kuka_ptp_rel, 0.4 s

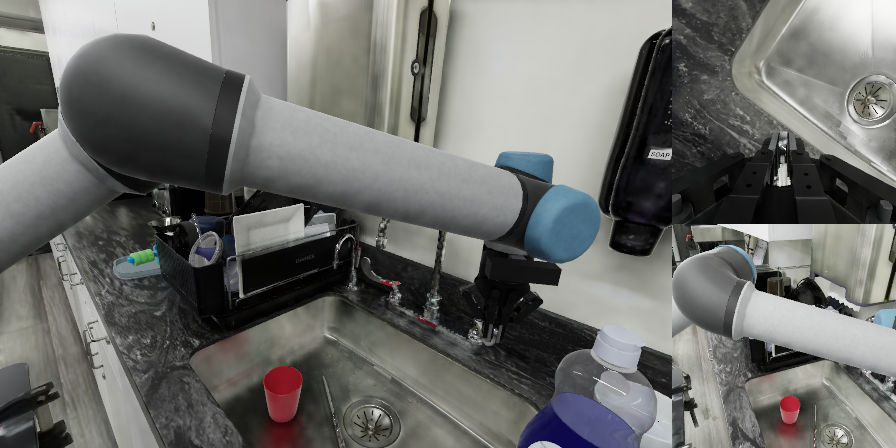R joints -210 -34 48 -104 -90 114, 793 -300 99, 1 -1 -100, -59 81 -1, 7. Camera 244 -462 434, 67 69 -29, 72 -69 4

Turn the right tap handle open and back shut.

PTP_REL {A1 -0.05, A2 1.06, A3 -2.12, A4 1.26, A5 -0.10, A6 -3.29}
GRIP(0.0)
